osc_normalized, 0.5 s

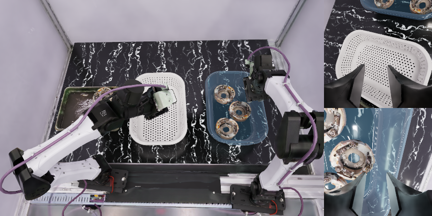R 386 -288 108, 40 -7 -91, 20 -97 16, 37. L 238 85 263, 58 -65 -50, -81 -45 -37, 41. Camera -161 -2 973, 47 10 -88, 13 -99 -4

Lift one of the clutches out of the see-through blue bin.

[-0.022, 0.001, -0.286, -0.003, -0.041, 0.013, 0.16, 0.000, 0.000, 0.000, 0.000, 0.000, 0.000, 0.04]
